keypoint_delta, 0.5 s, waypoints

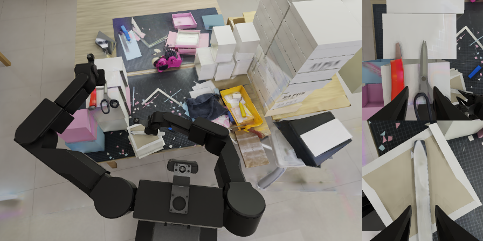R -166 1133 513, -38 92 5, 10 -2 100, 32. L -377 855 634, -5 94 34, 99 -1 15, 34. Camera 1266, 1 89 46, 100 -2 0

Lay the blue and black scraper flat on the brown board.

R591493531485492552504492517 L500500500504500501496500499
